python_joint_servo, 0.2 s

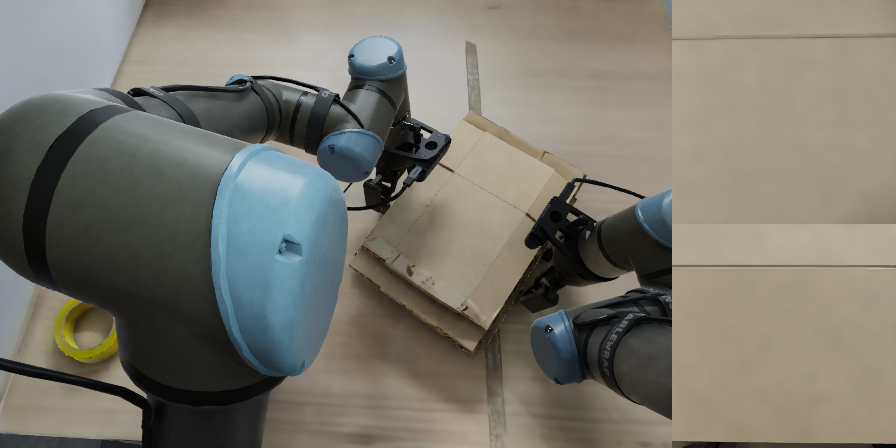R joints -69 -102 -142 -17 99 -39, 410 -245 3, 12 22 -97, 87 -50 -1, 87. L joints -103 -123 -100 -50 77 107, 541 -18 1, -13 -23 -97, -87 50 0, 88. Camera 91 37 796, 43 6 -90, 12 -99 -1
right.servo_j([-1.203, -1.773, -2.476, -0.301, 1.728, -0.673])
right.gripper.move(0.087)
left.servo_j([-1.790, -2.152, -1.751, -0.867, 1.340, 1.875])
left.gripper.move(0.088)

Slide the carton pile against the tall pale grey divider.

right.servo_j([-1.203, -1.768, -2.459, -0.321, 1.730, -0.700])
right.gripper.move(0.088)
left.servo_j([-1.787, -2.137, -1.771, -0.856, 1.338, 1.849])
